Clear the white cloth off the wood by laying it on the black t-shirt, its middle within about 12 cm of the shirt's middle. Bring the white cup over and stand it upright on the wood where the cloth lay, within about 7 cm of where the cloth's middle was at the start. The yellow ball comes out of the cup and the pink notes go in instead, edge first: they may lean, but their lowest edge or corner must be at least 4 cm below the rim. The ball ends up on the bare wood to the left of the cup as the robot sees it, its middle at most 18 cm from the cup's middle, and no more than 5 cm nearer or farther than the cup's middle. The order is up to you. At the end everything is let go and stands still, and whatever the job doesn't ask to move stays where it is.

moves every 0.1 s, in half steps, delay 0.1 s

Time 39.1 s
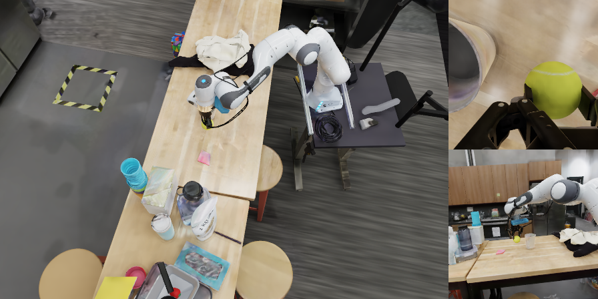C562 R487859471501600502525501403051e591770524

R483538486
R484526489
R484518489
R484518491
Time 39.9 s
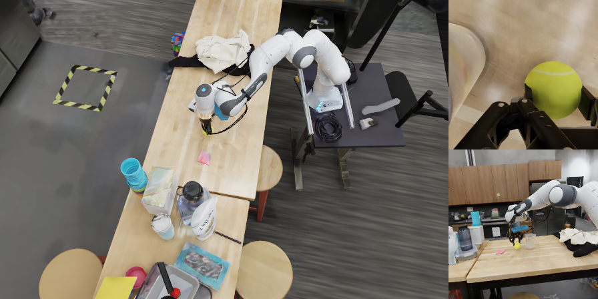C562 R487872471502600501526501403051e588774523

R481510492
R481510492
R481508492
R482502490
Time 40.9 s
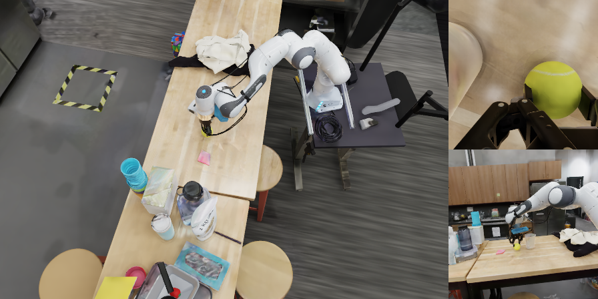C562 R486874470501600501525501403052e588775523

R489500495
R493500495
R497500498
hold
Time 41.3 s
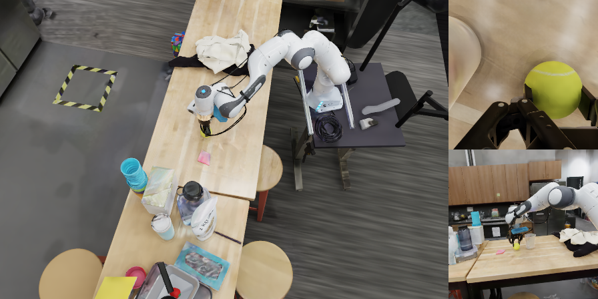C562 R484874470500600500525500403052e587776523

hold
hold
hold
hold
R503500500500500497523
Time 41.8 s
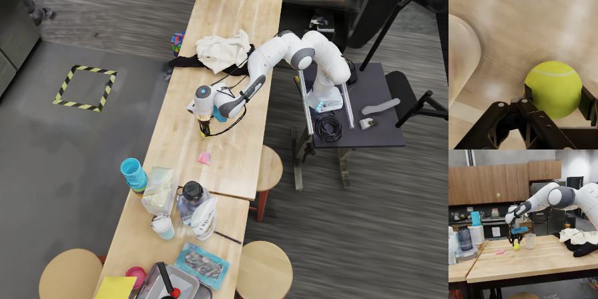C562 R484874470499600500525500403052e587776523

R503500500500500497523
R503500500500500497523
R504500501500500497516
R506496502501500498507
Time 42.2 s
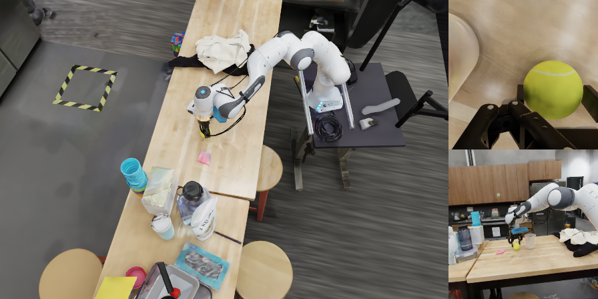C562 R484875469499600500525500403071e587777523

R507492505
R507492505
R507492505
R507494505
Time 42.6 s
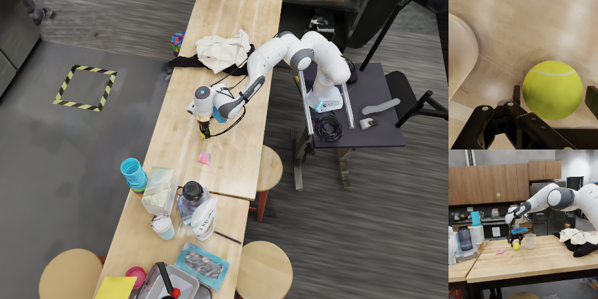C562 R484875469500600500525500403074e586777523

R505494503
R505494503
R505496503
R504476501
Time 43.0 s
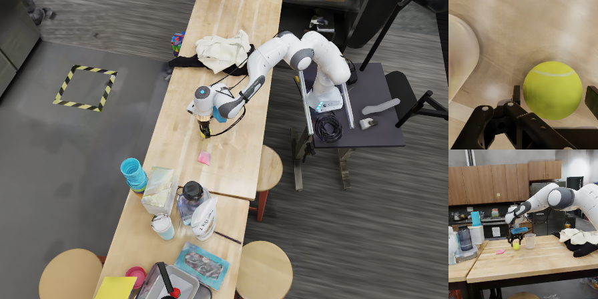C562 R484875469500600500525500403074e587777523

R506458499
R506424487
R507398476
R511406449500512514500
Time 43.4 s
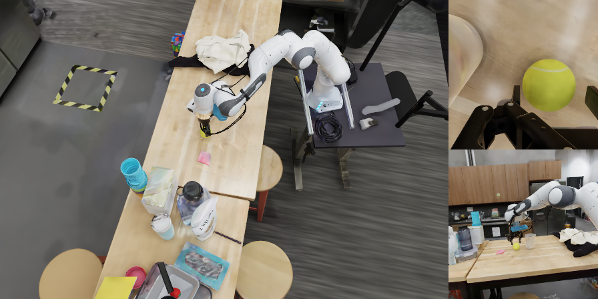C562 R485868469500600500526500403074e588774523

R514426427498522530500
R524466402499532543507
R529498391499538553507
R535520388499542558509
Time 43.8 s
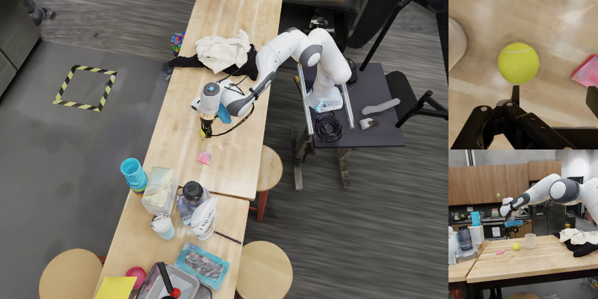C562 R486856455483599501512503401081e595768518

R535526390498542559500
R530526397497540557506
R526520403497538554500
R511526425494530544500
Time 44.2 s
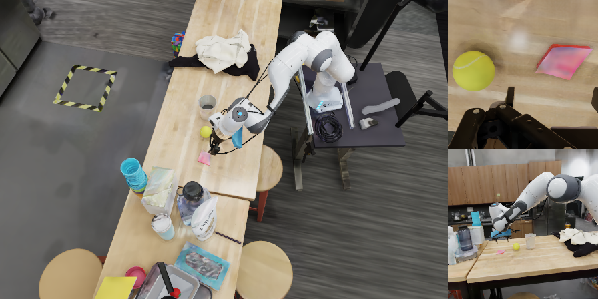C562 R491859439460591509491505401086e602766510

R496536439495522535500
R482548463494512523500
R472554478495504514500
R470540484494500508500
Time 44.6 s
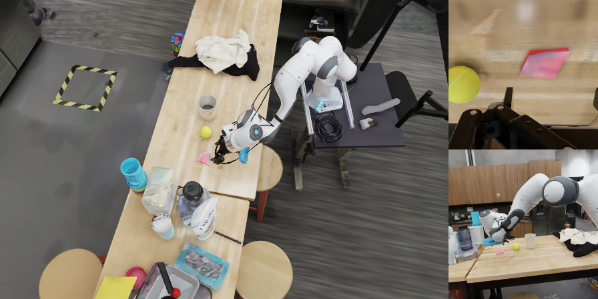C562 R494862432447584514478503403088e607768503

R473526486495498507500
R481514482497496505500
R485508480497496505500
R488508479497496505500
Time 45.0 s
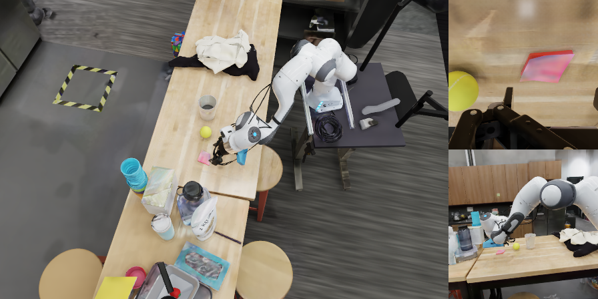C562 R492866433446583515476502403088e605770501

R489510480498496503500
R490512483
R494510488
R495506494
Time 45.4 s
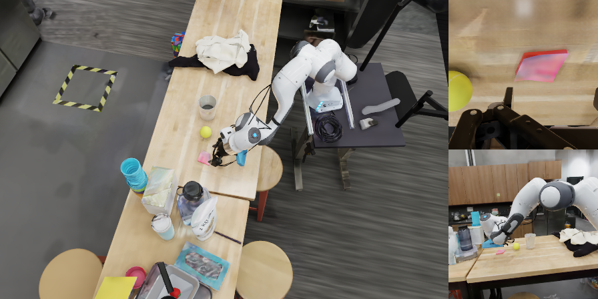C562 R491866431445582513478501403088e605771501

hold
hold
R500496503
R502496501
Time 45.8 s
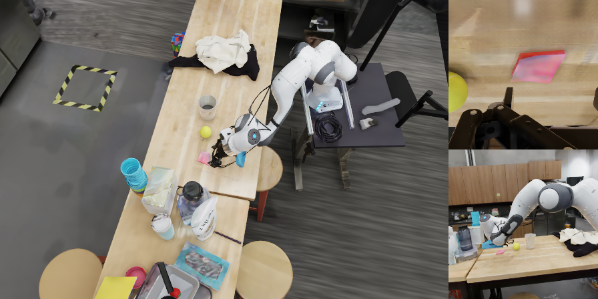C562 R491867430444582513478500402088e605772500

R503498502
R503500502
R503500502
R503500502
R503500502
R503500502
R503500502
R503500502
R503500502
R503500502
R503500502
R503500502
R497516508500506500500
R491534513500514500500
R486550517500522500500
R481560516500524500500
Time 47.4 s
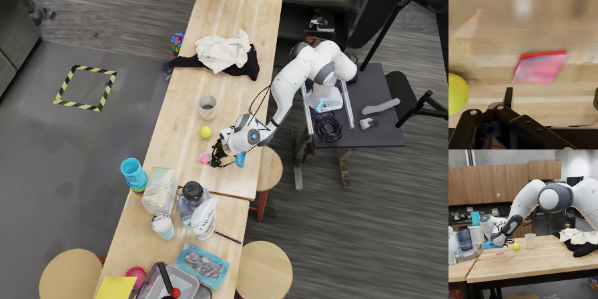C562 R490869431445582515474500403088e604773499

R479554510500522500500
R477546501500516500500
R478536497500512500500
R479530495500510500500
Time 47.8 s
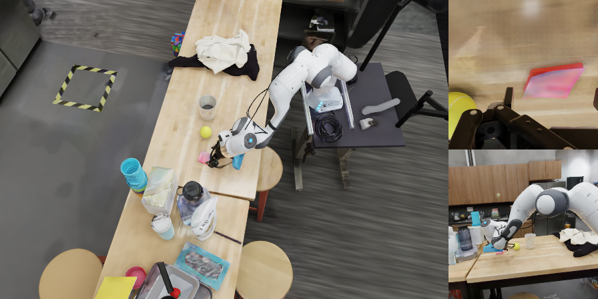C562 R489877434446582519468500405088e602777498

R483522496500508500500
R483520496500508500500
R485520497500506500500
R485522497
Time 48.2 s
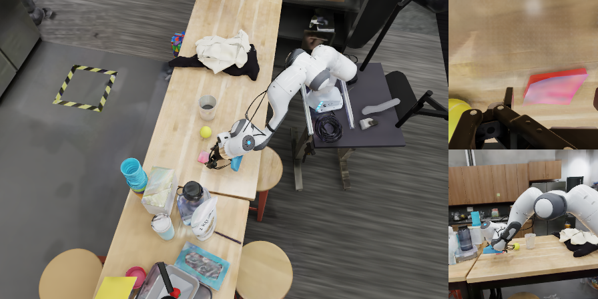C562 R487879434447582520466501406088e601779497

R485524497
R486522495
R486518495
R489512495
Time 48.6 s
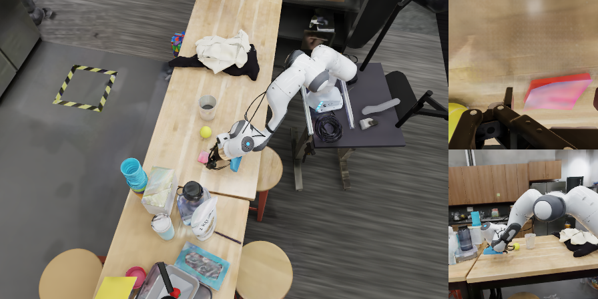C562 R487881434447582520466501406088e600781496

R489508495
R489508495
R489508495
R492508494
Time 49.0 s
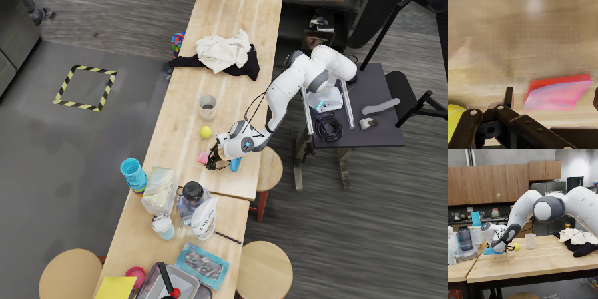C562 R486881434447582520466501406088e600782496

R495506497
R498504499
hold
hold
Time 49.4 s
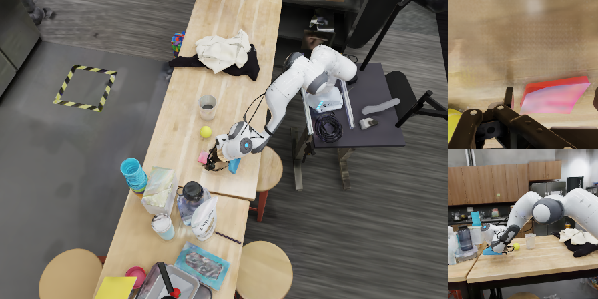C562 R485883433447582520464500407088e599783495

hold
hold
hold
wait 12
R502498501500500500460
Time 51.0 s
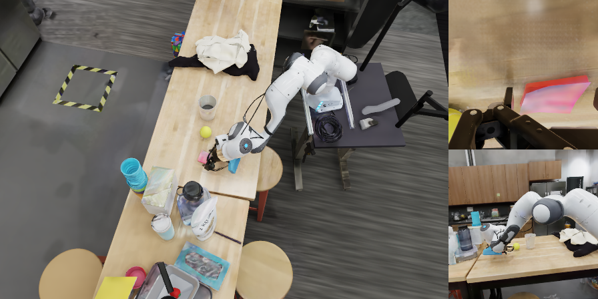C562 R485883433447582521464500407088e599784495

R502498501500500500460
R502498501500500500460
R502498501500500500460
R502500501500500500460
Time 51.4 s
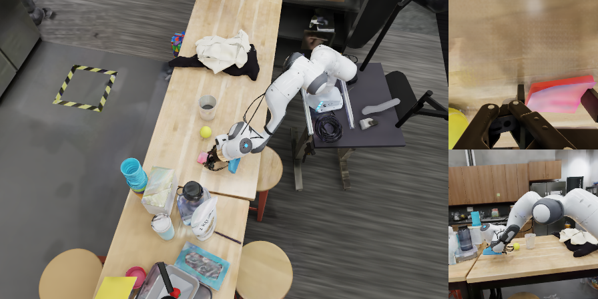C562 R485882434447582521464500407065e599783495

R502502501500500500460
R500500500500500500460
R500500500500500500460
hold
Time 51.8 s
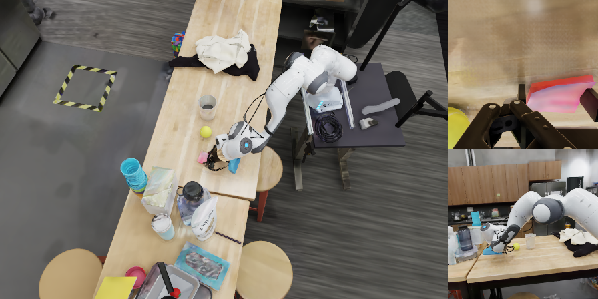C562 R485882434447582521464501407064e600782496

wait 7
R499482504498502499490
R500462510495504497490
R500428522491506491490
R499398533488508489490
R498376555483510483490
R501364572479512478490
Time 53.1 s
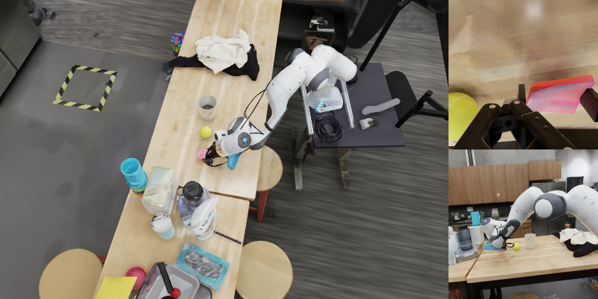C562 R484871437451585519459496409064e601777500

R504376588470518469490
R506390597465522463490
R506410607458524459490
R503424612455526459490
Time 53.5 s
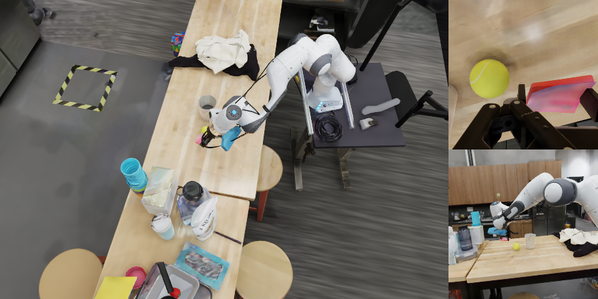C562 R484854449465593511447490415064e601767510

R500432615455526459490
R499434616455528459490
R498434615454528461490
R493434615454528461490
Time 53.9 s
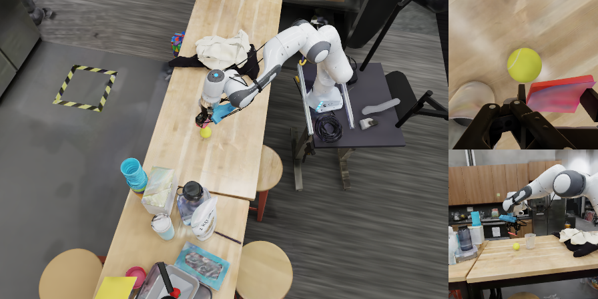C562 R485844467487599493431486429064e601761523

R487438613453530462490
R482446614453530462490
R478458619453530462490
R474468625453530462490
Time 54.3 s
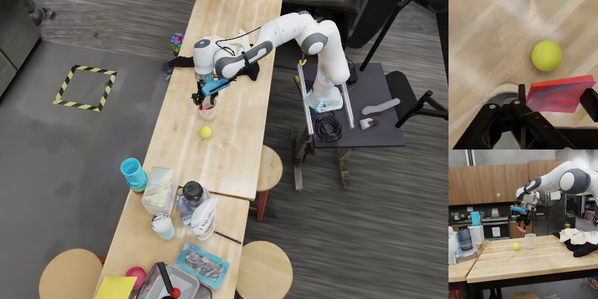C562 R487835488507594468416489447064e599759535

R467484624455530466490
R464498621457528467490
R463510606463524472490
R462514593468520475490
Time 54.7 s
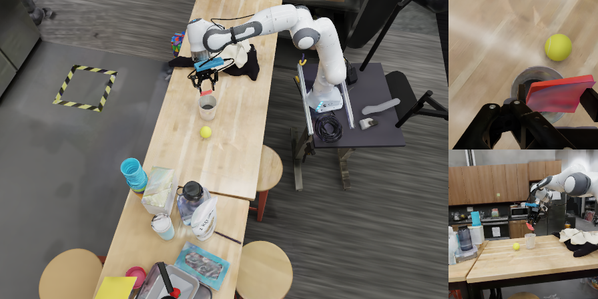C562 R487832505517584449408495462064e595762544

R464514570475516483490
R465512554482512487490
R468506532489508495490
R470502518494504498490
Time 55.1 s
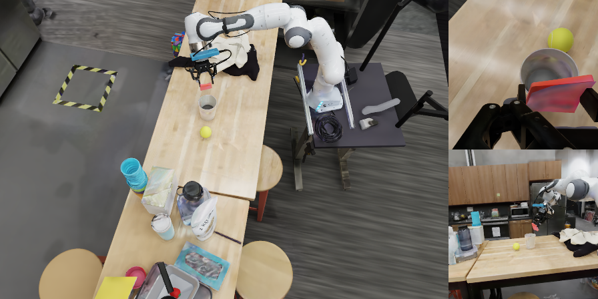C562 R486835516521575437405501469064e590767551

R473498511
R476498510
R476498513
R477500516
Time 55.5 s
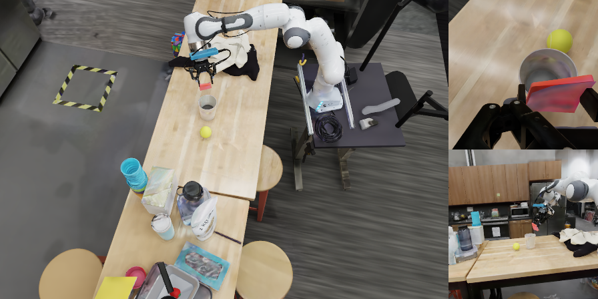C562 R485834515521575437405501469064e589768552

R478502514
R482500512
R487498505
R493494500
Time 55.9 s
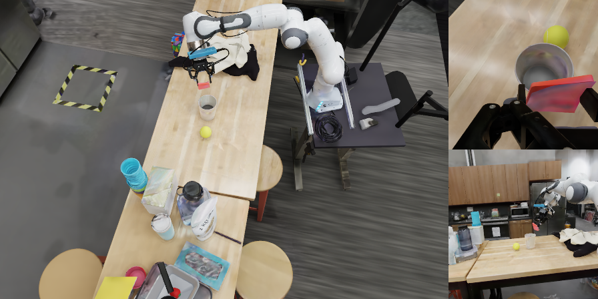C562 R482835518520574436405500470064e588770553

R498494496
R502496497
R504498498
R504502501
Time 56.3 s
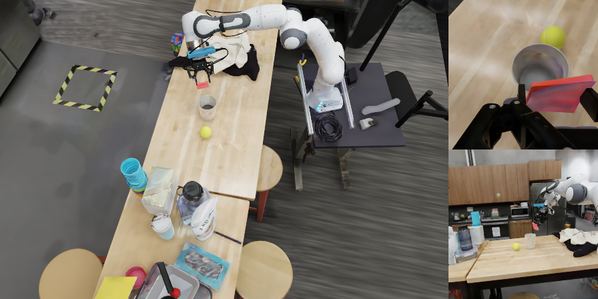C562 R482834517520574436404500470064e587771553

R504502501
R504502501
R504502501
R504502501
R504502501
R504502501
R504500501
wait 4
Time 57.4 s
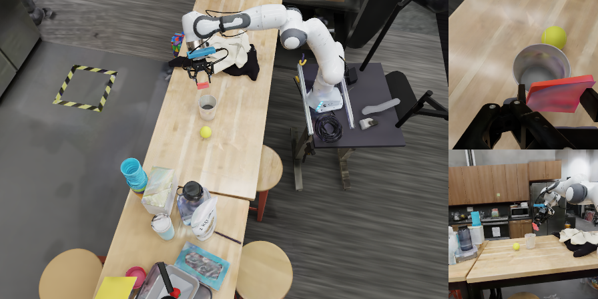C562 R482835517520574436404501470064e587771553

hold
hold
hold
R505504482
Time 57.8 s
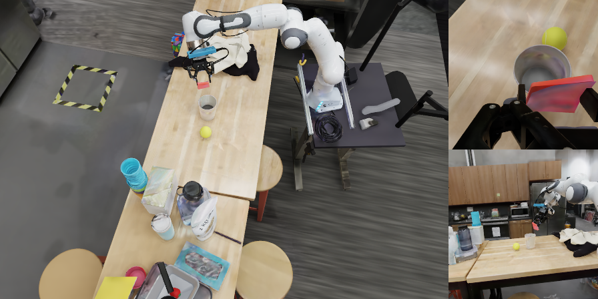C562 R483834517520574436405501470064e588771553

R510506461
R517506437
R520504419
R521514417
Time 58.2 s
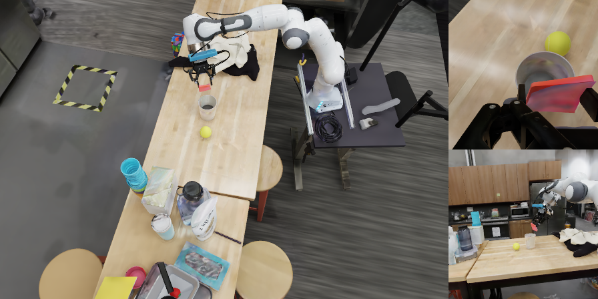C562 R485835512522574437405501469064e589769551

R522524420
R513542446499506502490
R505552469497506500490
R499554487497506500490
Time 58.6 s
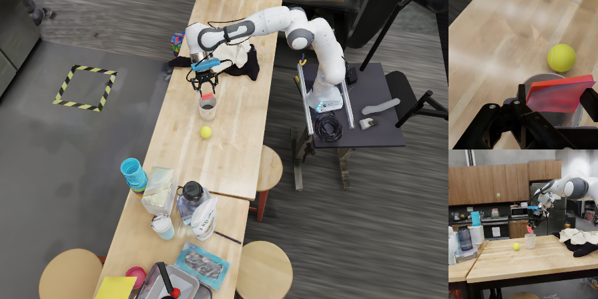C562 R488839502522575438405502468064e591765547

R495542494496504502490
R490534493495504504490
R486528492494502505490
R486526492494502505490
